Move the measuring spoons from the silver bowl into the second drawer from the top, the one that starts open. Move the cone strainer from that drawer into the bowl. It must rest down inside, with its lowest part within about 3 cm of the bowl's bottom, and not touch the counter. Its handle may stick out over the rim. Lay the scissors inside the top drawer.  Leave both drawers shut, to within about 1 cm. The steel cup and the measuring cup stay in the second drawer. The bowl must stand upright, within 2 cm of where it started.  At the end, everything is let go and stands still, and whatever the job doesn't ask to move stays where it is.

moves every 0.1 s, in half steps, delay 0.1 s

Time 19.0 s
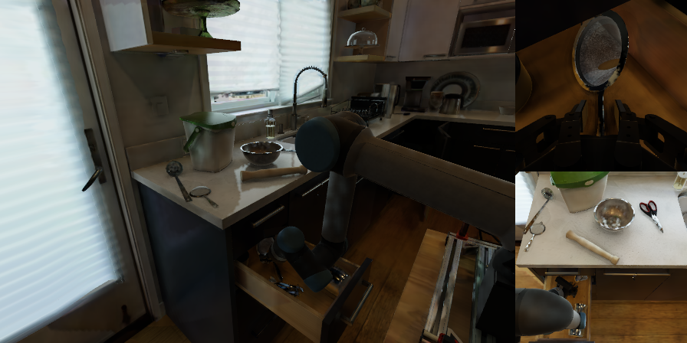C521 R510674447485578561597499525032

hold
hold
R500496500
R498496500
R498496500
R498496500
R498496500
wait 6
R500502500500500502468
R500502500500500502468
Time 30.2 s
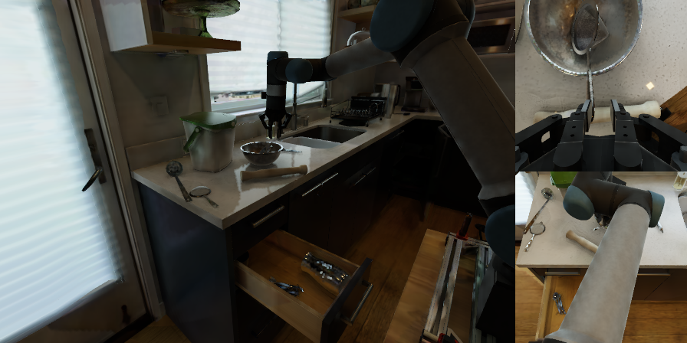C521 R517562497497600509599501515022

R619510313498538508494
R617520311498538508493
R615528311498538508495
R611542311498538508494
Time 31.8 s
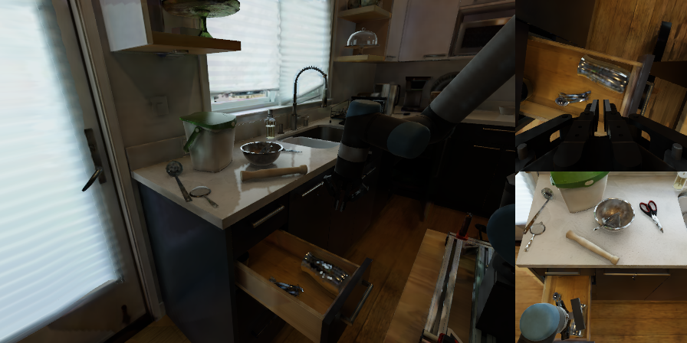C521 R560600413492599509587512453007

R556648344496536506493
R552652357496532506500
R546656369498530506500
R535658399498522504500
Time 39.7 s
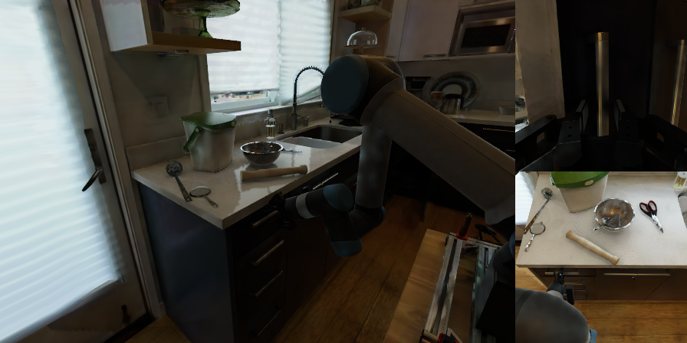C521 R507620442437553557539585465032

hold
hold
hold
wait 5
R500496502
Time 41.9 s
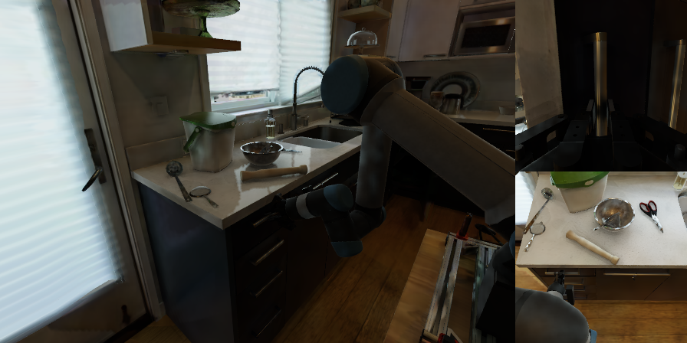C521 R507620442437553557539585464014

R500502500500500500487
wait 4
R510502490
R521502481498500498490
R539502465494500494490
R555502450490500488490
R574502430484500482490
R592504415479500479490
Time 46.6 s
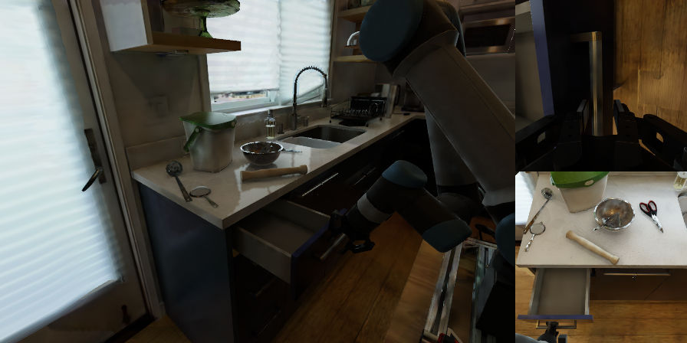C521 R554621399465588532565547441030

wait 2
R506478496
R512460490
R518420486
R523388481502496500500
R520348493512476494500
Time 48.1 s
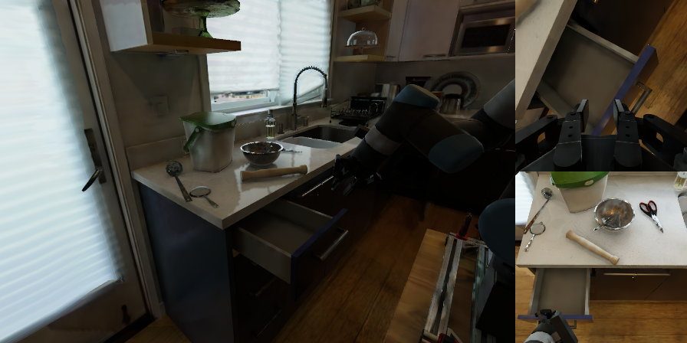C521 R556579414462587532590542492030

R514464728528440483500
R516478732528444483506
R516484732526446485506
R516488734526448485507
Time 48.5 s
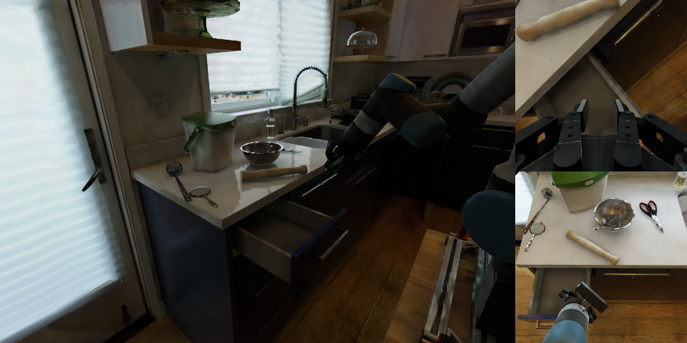C521 R557574440460586532592534520030

R516490734524448485507
R516492734524448485505
R516492734524448485500
R516492734524448485500
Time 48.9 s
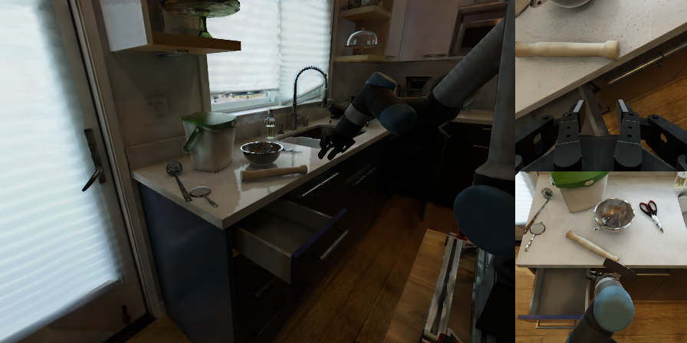C521 R559573467459585532586526543037

R516492734526448485500
R516492734526448485500
R516492734526448483500
R514494732524450483500
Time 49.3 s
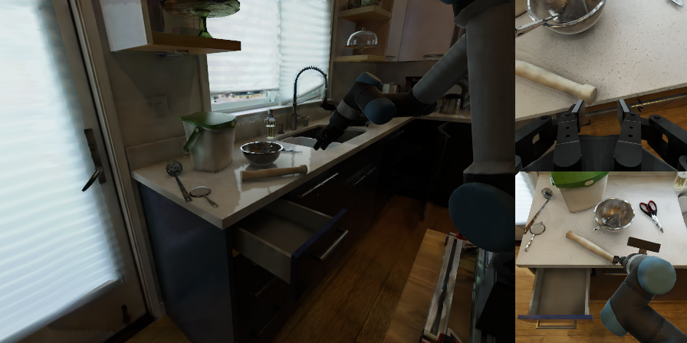C521 R560572495457585531576515563039

R512494732524450485500
R502498732522454485505
R494502730520458487505
R474510727516466490505
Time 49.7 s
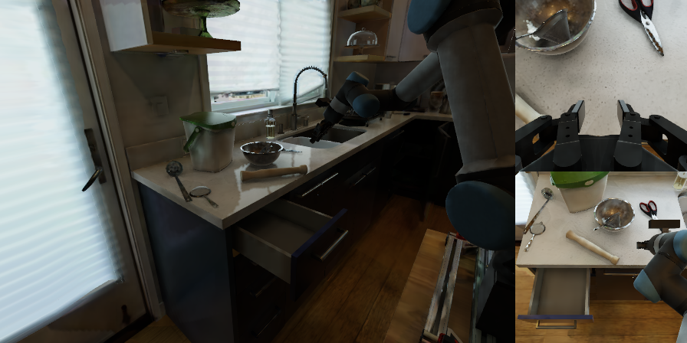C521 R561572519457585530563505577039

R458516721512474494505
R444522704508484496500
R433524686504490498500
R436524652
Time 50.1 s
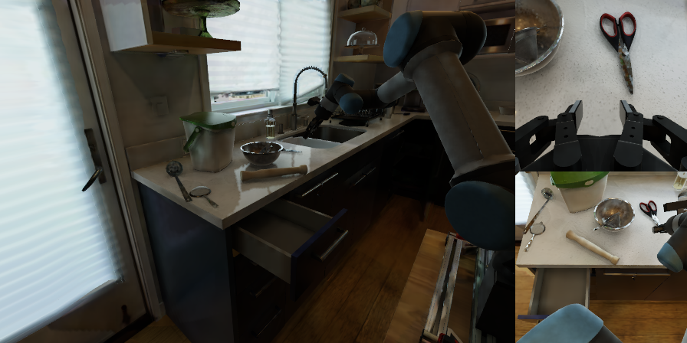C521 R557574549456585529552498585044

R443520624
R460516583
R475510551
R487506526
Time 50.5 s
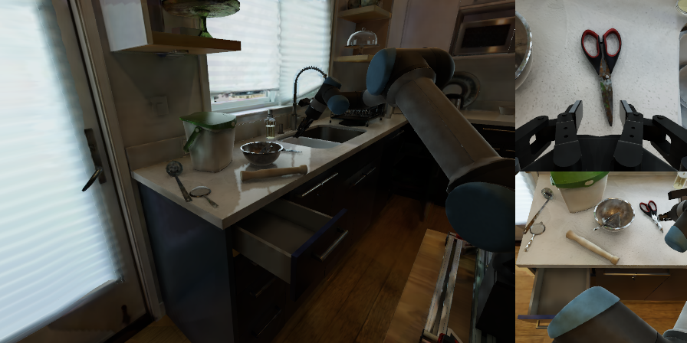C521 R550576564456585529550497586044

R494502514
R496500506
R498500504
hold
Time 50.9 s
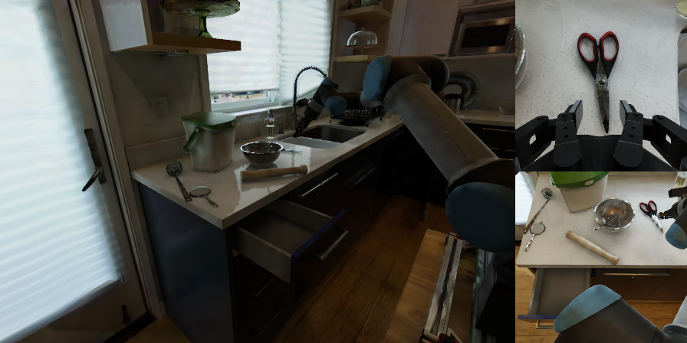C521 R549577567456585529550497586044

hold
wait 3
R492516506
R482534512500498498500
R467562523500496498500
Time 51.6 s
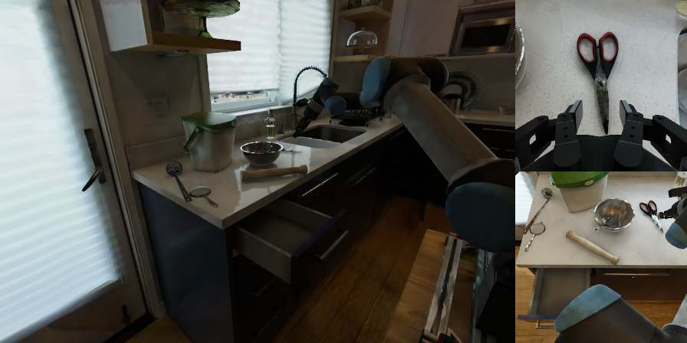C521 R548577568456585529550497586044

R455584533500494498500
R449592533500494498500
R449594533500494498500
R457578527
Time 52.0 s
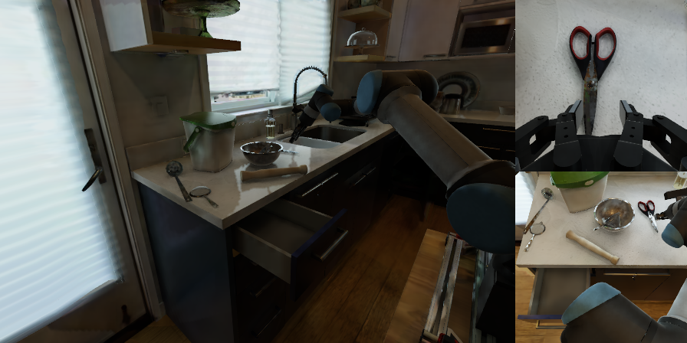C521 R544586571456585528549497587044

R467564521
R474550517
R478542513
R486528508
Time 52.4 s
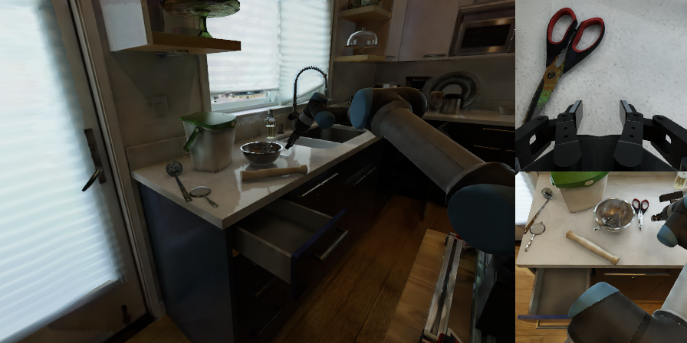C521 R539594574456585527547496588044

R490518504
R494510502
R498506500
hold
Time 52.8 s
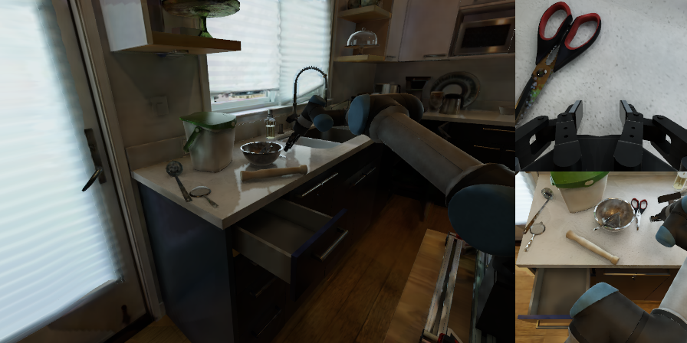C521 R538597575456585527547496588044

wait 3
R510488488
R519472473
R518462437506506512495
R513452406513510524495
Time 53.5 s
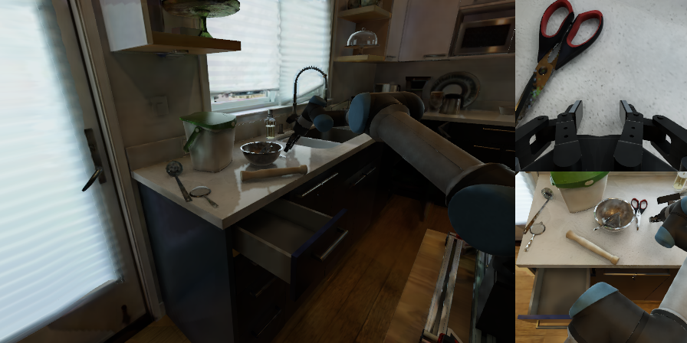C521 R538597573456586527547497588044

R499456374519516537489
R486462352525520549489
R468480361525520549490
R457496377525520547491
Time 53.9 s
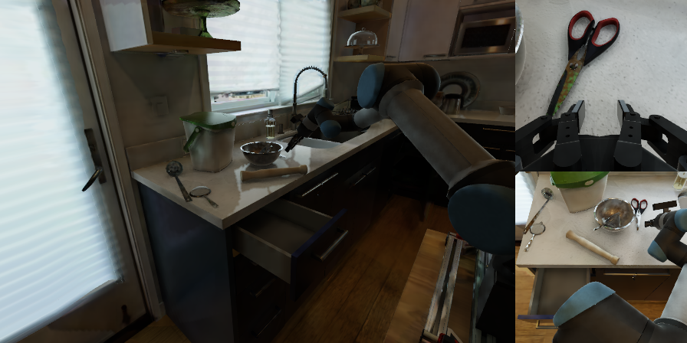C521 R538594560447577535553498585037

R454508419519514535495
R453514455513510524500
R458516485506504514500
R462522503504502506500
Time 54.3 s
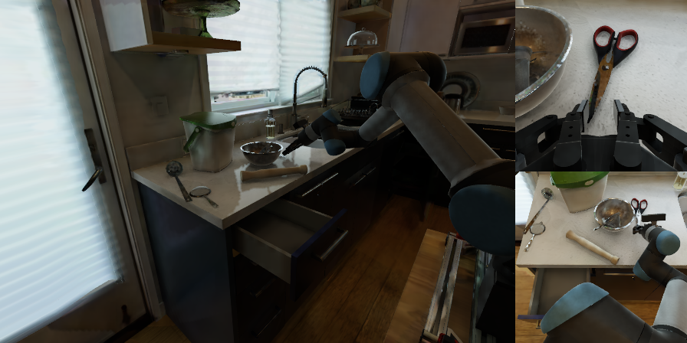C521 R533595549439566544558499581030

R474518507
R482510508
R490504506
R494500504
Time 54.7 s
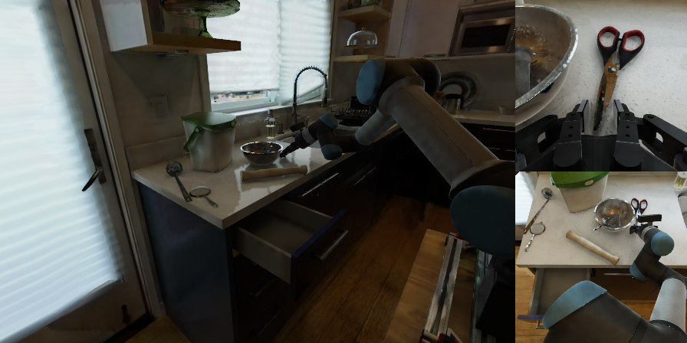C521 R529597549438563546559500581030

R498498502
hold
hold
hold
R500498502500500502470
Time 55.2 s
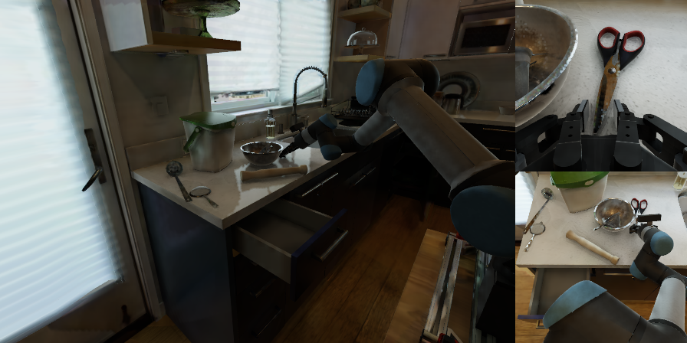C521 R528598550438563546559500581030

R500498500500500502470
R500498500500500500470
hold
R502500500500500500480
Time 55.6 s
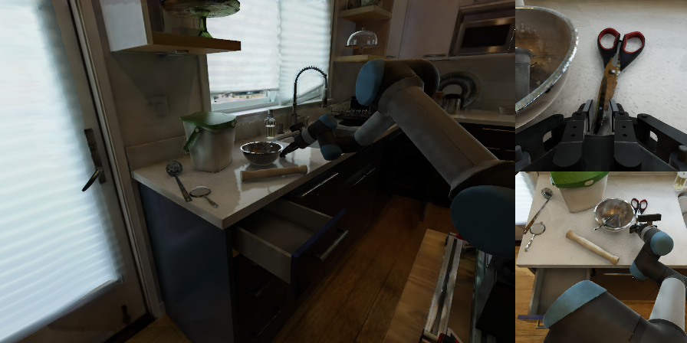C521 R528597550437563546559500581017

R502500500500500500486
R502500500500500500486
R500500500500500500486
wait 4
R516500498500502500490
R532498493500506500490
R556498484500514500490
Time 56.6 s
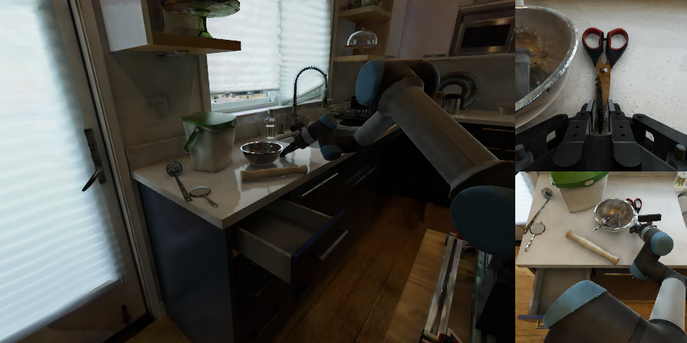C521 R529597550437563546559500581014

R577496476500520500490
R593496469500526500490
R605496463500530500490
R607496461500532500490
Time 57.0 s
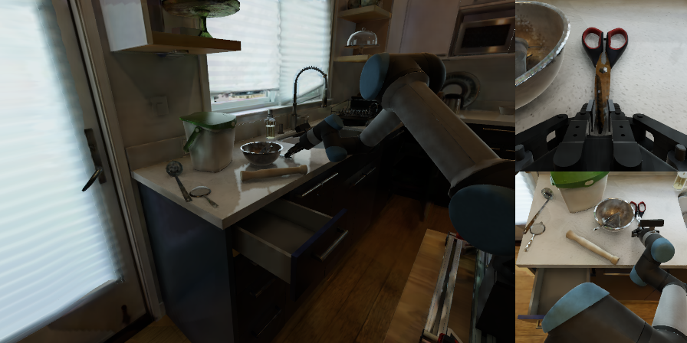C521 R536597547441563550565500576014

R607496461500532500490
R595496463500526500490
R581498468500522500490
R557498478500514500490
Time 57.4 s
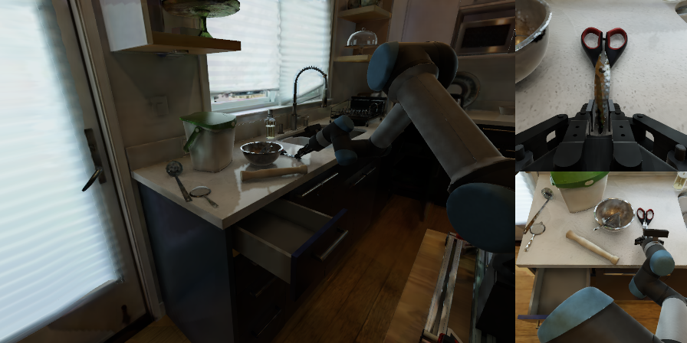C521 R548597542447563557573500568014

R538498487500510500490
R524496493500506500520
R514498498500504500520
R508498500500502500520
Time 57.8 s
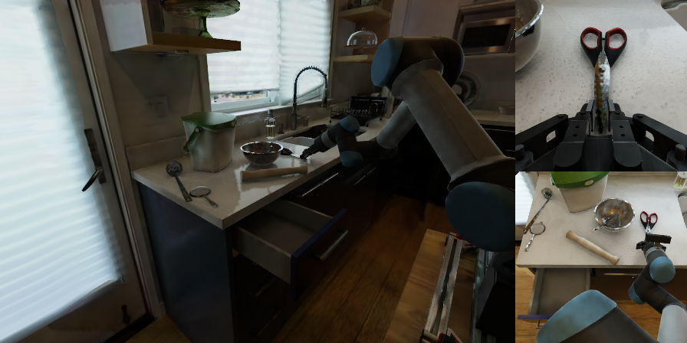C521 R553597540450563559576500565014

R506496502500502500520
R504496502500502500517
R502496502
hold
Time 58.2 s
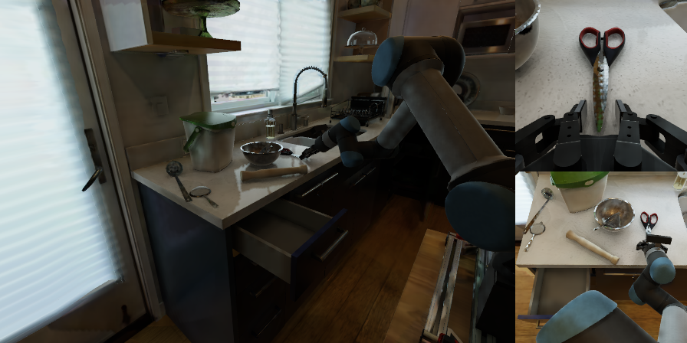C521 R554597540450563560577500564034

hold
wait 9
R494486506492500492500
R488472512484500486500
R477464527469500475507
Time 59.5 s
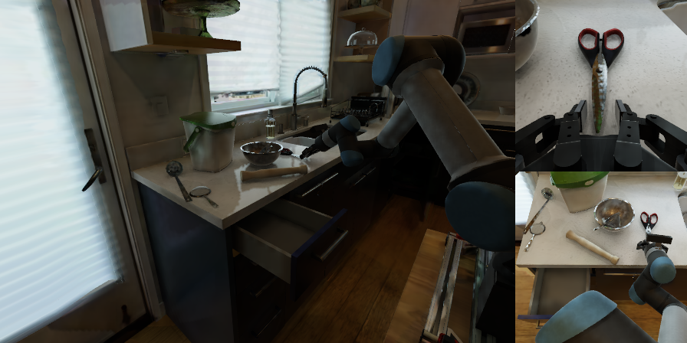C521 R554597540451564559577500564034

R465460537457500465507
R455468549447502455517
R448476557439502450517
R442484560434502446523
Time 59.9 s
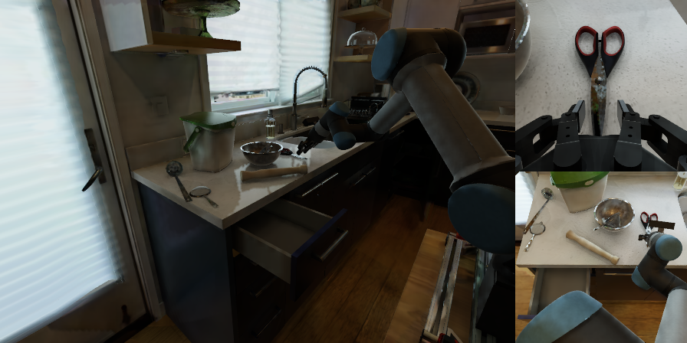C521 R551593545460578548578500563039

R440490562432502444520
R445508554439502450519
R451524545447502457515
R465536529461502469509
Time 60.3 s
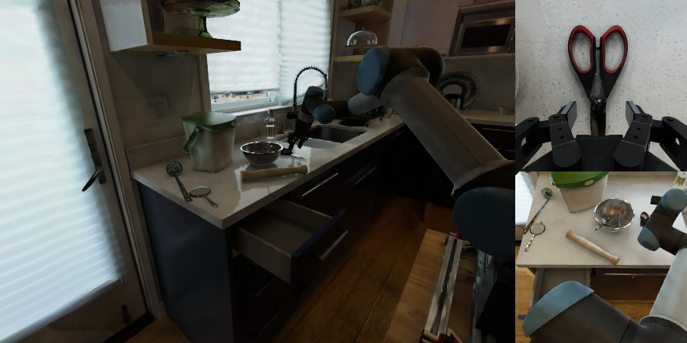C521 R544591554480595525578500562059

R476546515475500481505
R486548504486500488500
R492550500492500494500
R494540500
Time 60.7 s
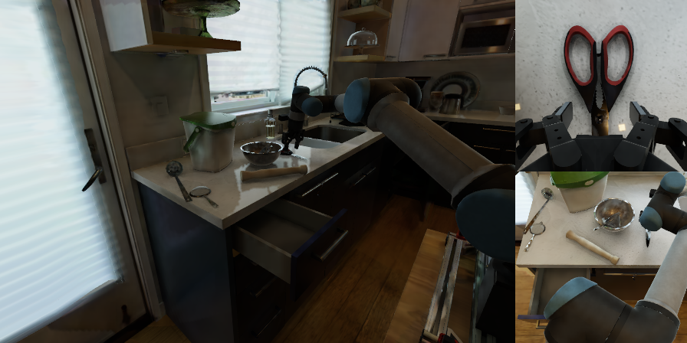C521 R540594558489598514578500562066

R496532498
R498524498
R498518496
R500514496
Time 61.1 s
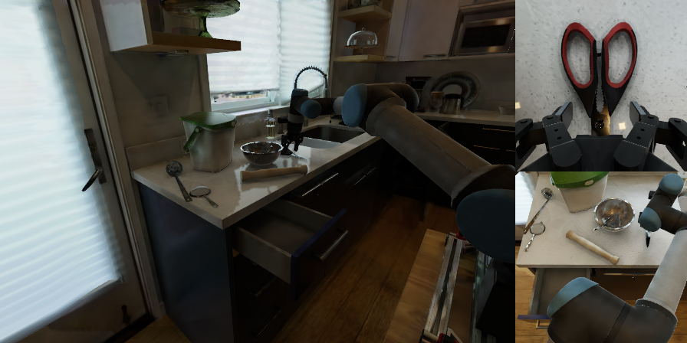C521 R540597558490599513579500562066

R500514496
R500512496
R500510496
R500506498
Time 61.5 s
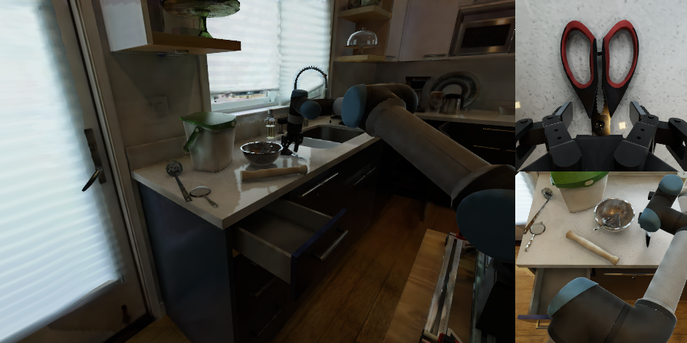C521 R540598558490599512579500562066

R500504498
hold
hold
hold
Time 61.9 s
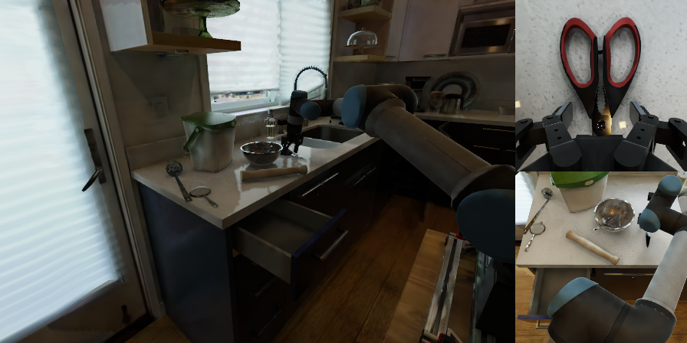C521 R540599557490599512579500562066

hold
R500498500500500500460
R500498502500500500460
R500498502500500500460
hold
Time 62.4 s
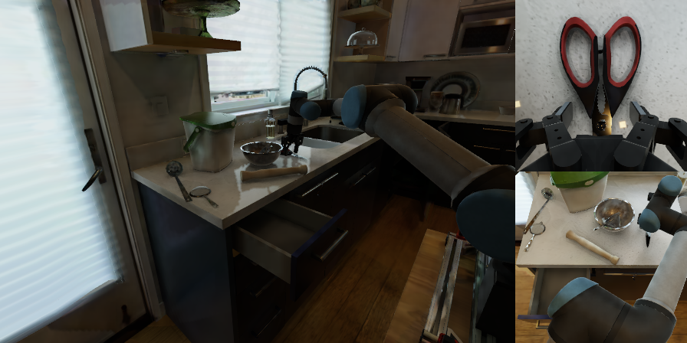C521 R540599557490599512579500562061

R500498502500500500460
R500498500500500500460
R500498500502500500460
R500498500502500500460
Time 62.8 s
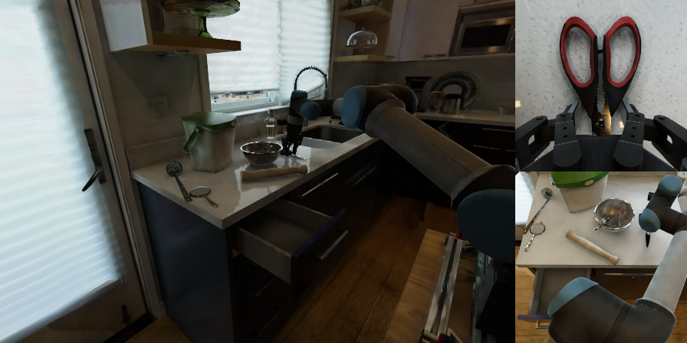C521 R540599557490599512579500562045

hold
hold
hold
hold
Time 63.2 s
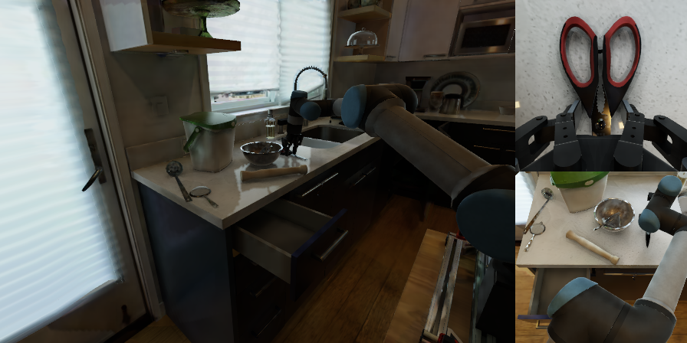C521 R540599557490599512579500562045

R502480496
R502464494
R508438486
R513418480
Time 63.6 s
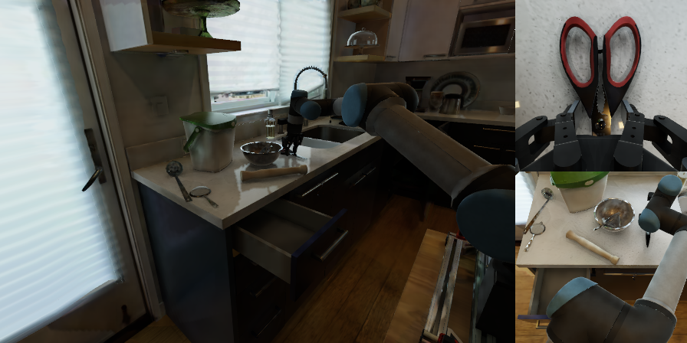C521 R540598557490599512579500562045

R521386467
R529360455
R532356419500508500490
R531362385500514500490
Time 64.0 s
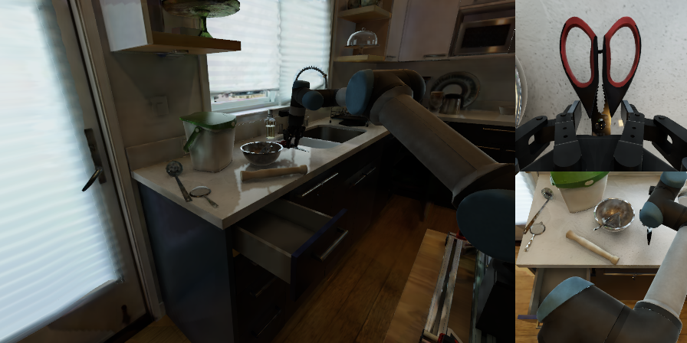C521 R541586553491599512579500562045

R522398347500522500490
R513432318500528500490
R502464298500532500490
R496484288500536502490
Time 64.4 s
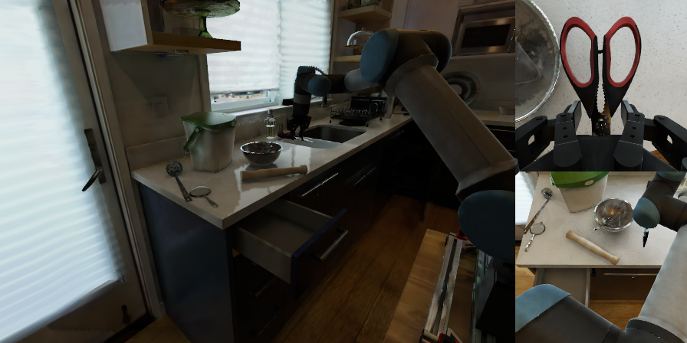C521 R544573537492599513583500555045

R494494282500538502490
R492500280500538502490
R492502280500538500490
R492504280502538500490
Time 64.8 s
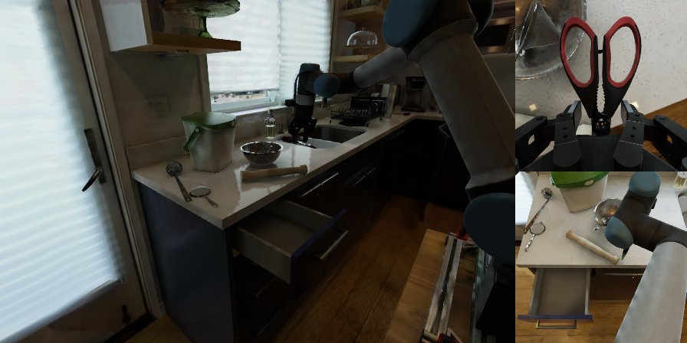C521 R543572511493599513591500542045

R492504282502538500490
R490504282502538500490
R490506282502538500490
R488508282500538500490
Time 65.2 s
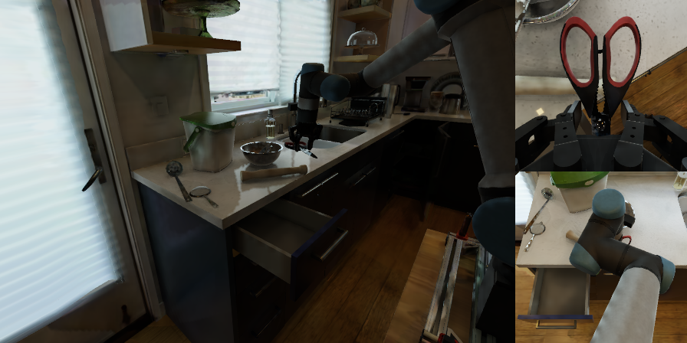C521 R542573484496599515596500527045

R484516284500536500490
R480524286500536502490
R470544293500532502490
R462560299502530502490
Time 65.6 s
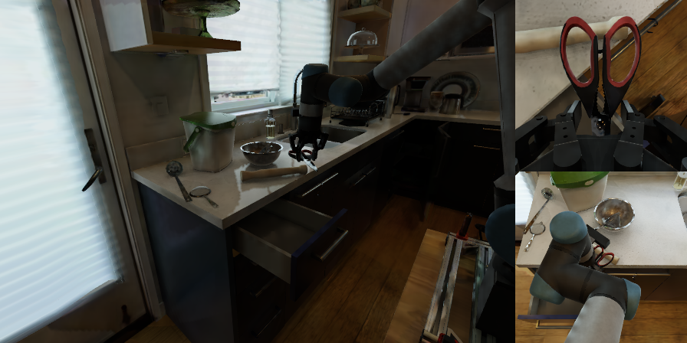C521 R541575458499599515599500512045

R449590321502522500490
R438612340502516500490
R432624370500510500490
R431630392500506500490
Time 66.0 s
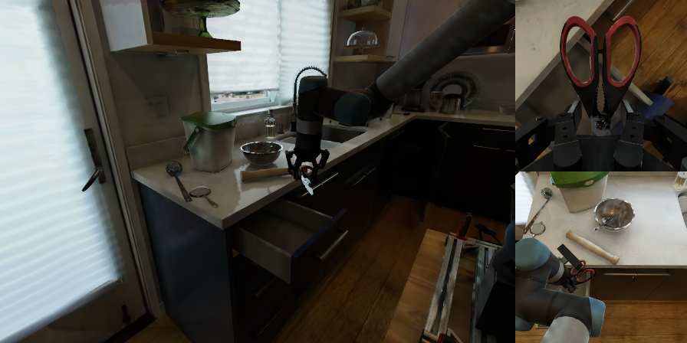C521 R535584435500599516600500502045

R438616418
R448600435
R463570457
R477544475
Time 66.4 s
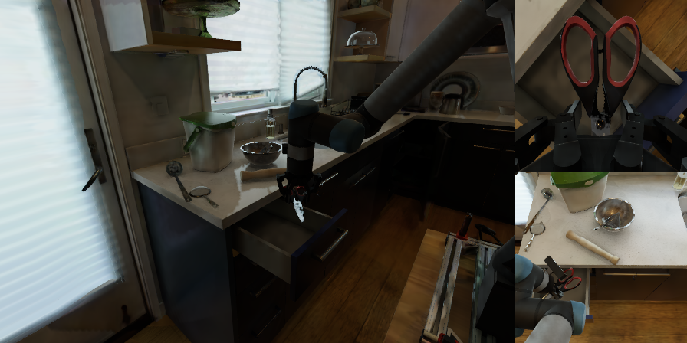C521 R528598424500599516600500500045

R486526486
R492514494
R496508498
R496504500
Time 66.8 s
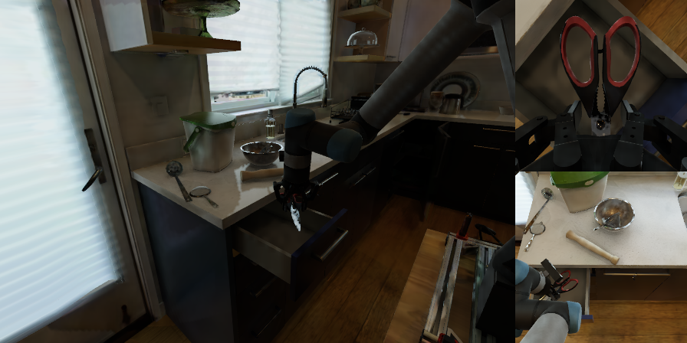C521 R526602422500599516600500500045

R498504502
hold
hold
hold
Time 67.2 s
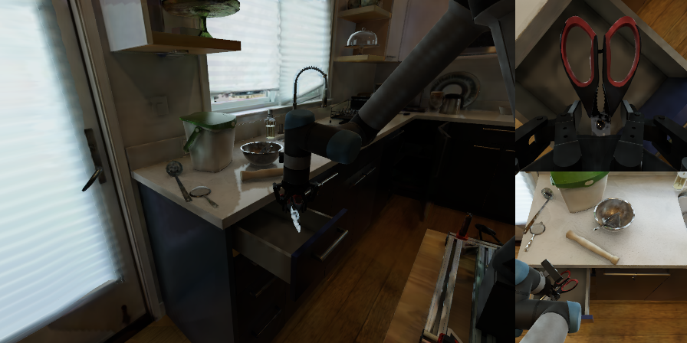C521 R526603421500599515600500500045

R498496502
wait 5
R500518500
R500536500
R500568500
R502598500
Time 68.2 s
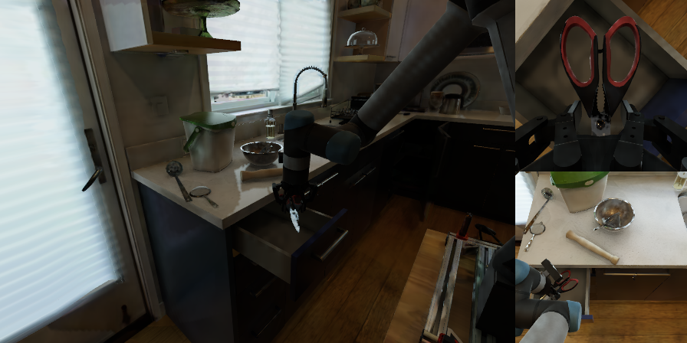C521 R525604422500599516600500500045

R502622498
R504638498
R504636498
R504632496
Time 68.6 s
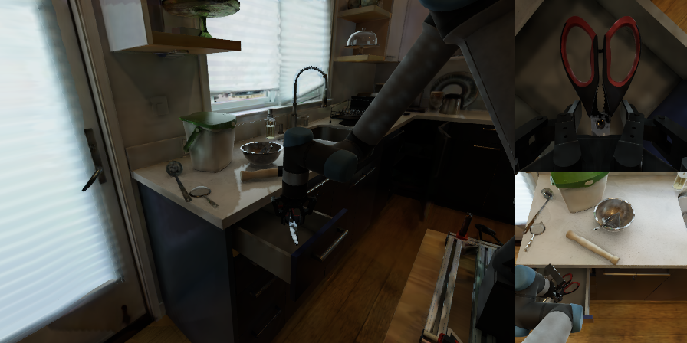C521 R525617422500599516600500500045

R504610496
R504590496
R504572498
R502558498
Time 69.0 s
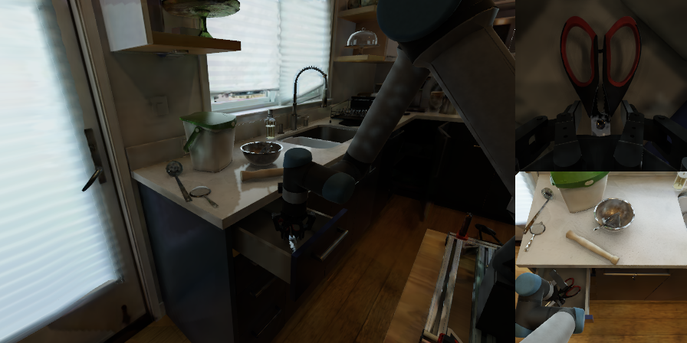C521 R525630422500599516600500500045

R502542498
R502528498
R502518500500500500516
R502512500500500500516
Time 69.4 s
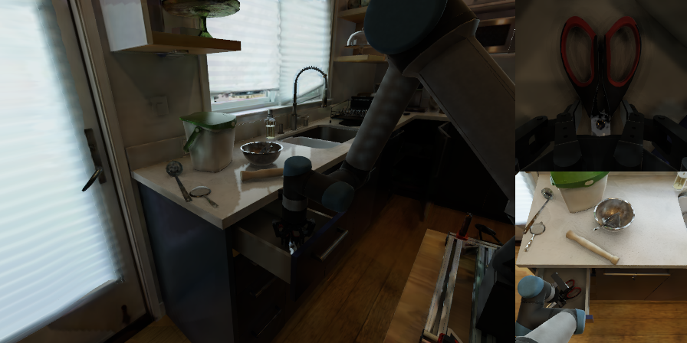C521 R525635422500599516600500500045

R502508500500500500516
R502506500500500500516
R502504500500500500516
hold
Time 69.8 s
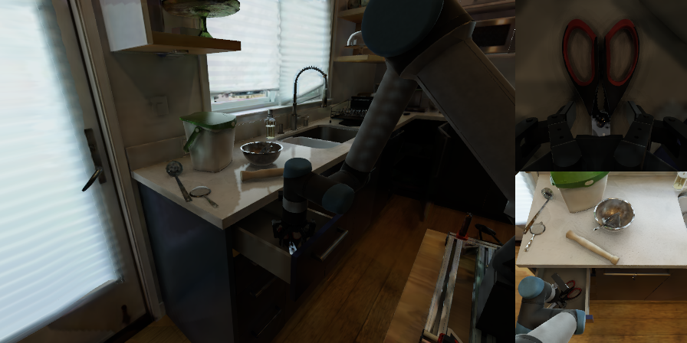C521 R525636422500599516600500500059

hold
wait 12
R498478500
R500460500
R504428500
